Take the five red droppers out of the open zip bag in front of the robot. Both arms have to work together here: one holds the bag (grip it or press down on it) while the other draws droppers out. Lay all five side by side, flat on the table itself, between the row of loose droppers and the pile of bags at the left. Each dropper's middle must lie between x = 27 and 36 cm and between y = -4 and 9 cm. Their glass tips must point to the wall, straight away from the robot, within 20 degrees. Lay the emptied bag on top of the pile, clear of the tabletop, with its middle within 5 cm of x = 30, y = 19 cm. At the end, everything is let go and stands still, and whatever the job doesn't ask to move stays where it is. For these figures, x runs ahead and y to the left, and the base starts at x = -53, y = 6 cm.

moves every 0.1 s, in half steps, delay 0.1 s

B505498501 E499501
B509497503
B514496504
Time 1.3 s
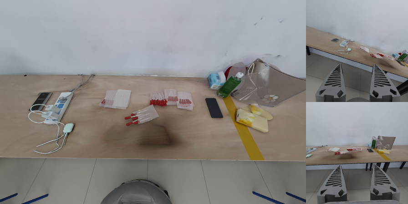C556 R536599194505536593600499495119e508559032 L404602199503537593595471508120e414560036 E500533

B518494504
B520493505
B521493505
B522493505
B522493505
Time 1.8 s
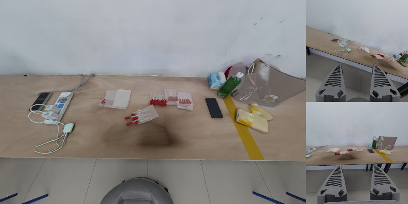C556 R536599199504536593600499496119e510559037 L405602203502537593595471509120e416560039 E500533

B522493506
B522493506
B521492506
B521492505
B521492505
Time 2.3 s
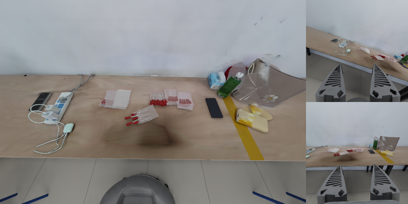C556 R537599206503536593600499497119e513559043 L406602208501537593595471511120e419560045 E500533

B521492505
B521493505
B522493505
B522493506
B522493506
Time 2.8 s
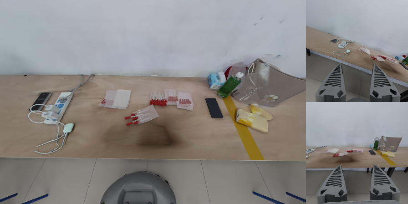C556 R539599212502536593600499499119e517559049 L407602213500537593595471512120e423560050 E500533

B522492506
B521492505
B521492505
B521493505
B521493506
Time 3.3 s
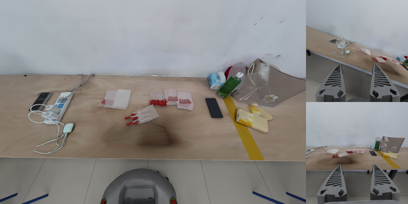C556 R540599219500536593600499500119e520559056 L408602218498537593595471513120e426560055 E500533

B521493506
B521493505
B521492505
B522492505
B522492505
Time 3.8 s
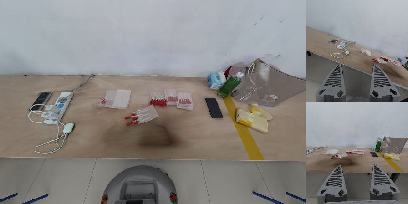C556 R541599226499536593600499501119e523559062 L409602223497537593595471514120e429560060 E500533

B522492506
B522493506
B521493505
B521493505
B521492505
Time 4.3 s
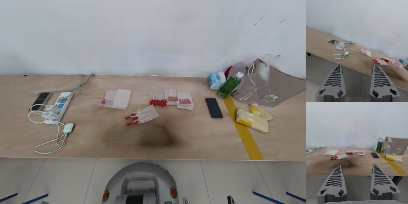C556 R541599233498536593600499503119e526559069 L410602228496537593594471516120e432560065 E500533

B521492506
B521492506
B521492505
B521493505
B522493505
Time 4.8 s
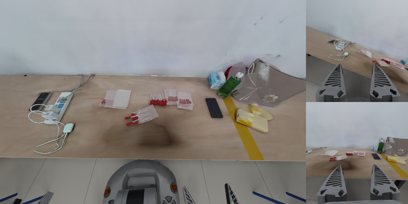C556 R542599240497536593600499504119e529559075 L411602233495537593594471517120e435560071 E500533

B522493505
B522492506
B522492506
B521492506
B521492505
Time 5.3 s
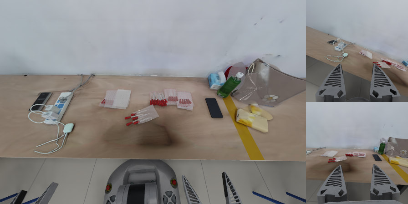C556 R543599246495536593600499505119e532559082 L411602238493537593594471518120e438560076 E500533

B521493505
B521493505
B521493505
B521492506
B521492506
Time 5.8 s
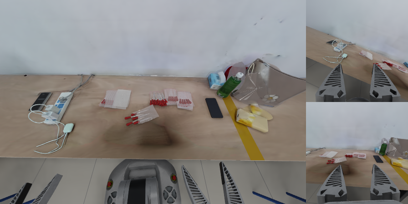C556 R543599253494536593600499507119e534559089 L412602243492537593594471519120e441560081 E500533

B521492506
B521492505
B521492505
B522492505
B522493505
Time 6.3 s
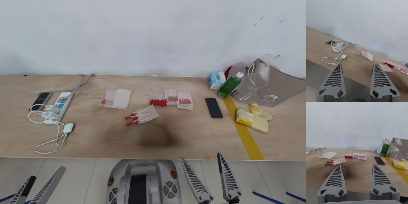C556 R544599260493536593600499508119e537559095 L413602248491537593593471521120e444560087 E500533

B522493506
B521493506
B521492505
B521492505
B521492505
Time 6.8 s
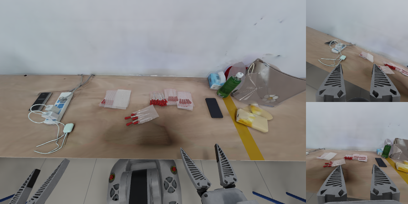C556 R544599267492536593600499509119e540559102 L413602253490537592593471522120e446560092 E500533

B521492505
B521492505
B521492506
B521492506
B521493506
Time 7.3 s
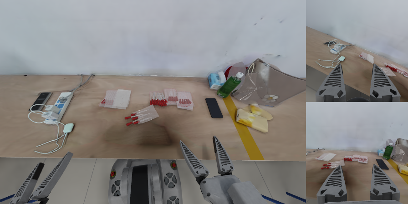C556 R545599273491536593599499511119e542559109 L414602258489537592593471523120e449560098 E500533

B521493505
B521493505
B521492505
B522492505
B522492505
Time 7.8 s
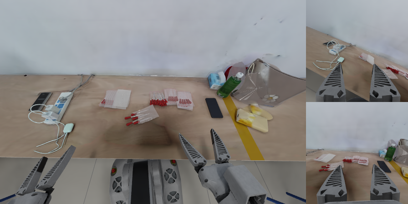C556 R545599280489536593599499512119e544559115 L414602263487537592592471524120e451560103 E500533

B522492506
B521492506
B521492506
B521492505
B521492505
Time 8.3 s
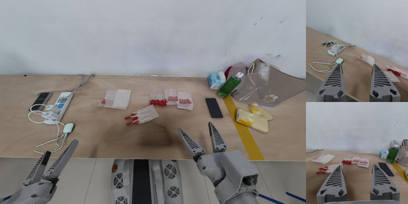C556 R545599287488536593599499513119e547559122 L414602268486537592592471526120e454560109 E500533

B521493505
B516494504
B512495503
B507496501
B504497501
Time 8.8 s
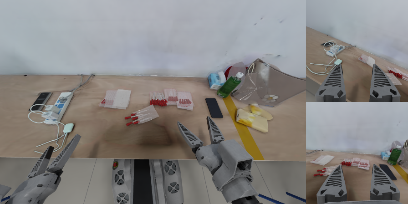C556 R545599293487536592599499514119e549559128 L415602272485537592592471527120e456560114 E500533

hold
hold
hold
R487508508498486498485 L509506507499514504460
R475514516497472493485 L518512515499526508460
R459522528493460491494 L534518529499540510460e385540509
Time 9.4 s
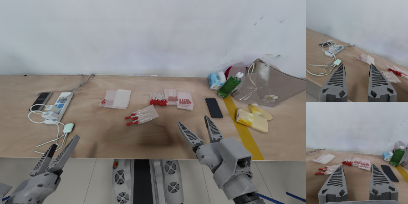C556 R544600294482537591598498521106e553563132 L415603273490537592594473521088e451561115 E500533

R448526535494450489500 L541520535498550512460e357546521
R446524538494446489500 L545522537498556514463
R448522539494446487500 L543522539500556514486
R449522541494446487500 L541520539500554516500
R451522541494446487500 L539520536500554516500
